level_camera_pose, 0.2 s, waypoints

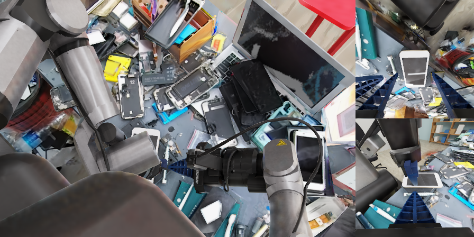R -11 850 133, -86 50 7, 8 0 100, 0. L -99 854 146, 1 99 13, -99 -1 12, 90. Camera 912, 0 95 30, 100 0 0
R497712283414550507508500600000 L475714287501599513401499512090

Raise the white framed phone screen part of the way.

L475718287501599512401499512090
